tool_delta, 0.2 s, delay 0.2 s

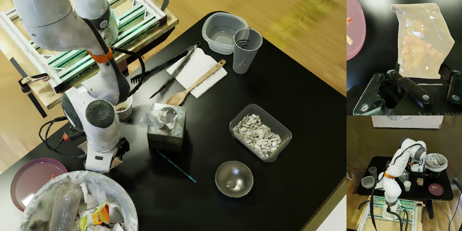R -206 1110 402, -10 100 -1, 80 8 59, 80. Camera 1168, 0 89 46, 100 0 0

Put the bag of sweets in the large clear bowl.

R501502495500500500460
